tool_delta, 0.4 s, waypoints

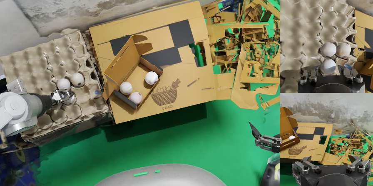R 347 1001 189, -30 60 74, 93 1 37, 97. L -242 1166 282, 30 89 33, 84 -41 34, 51. Camera 1382, 0 97 25, 100 0 0

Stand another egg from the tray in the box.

L499500510500500500499
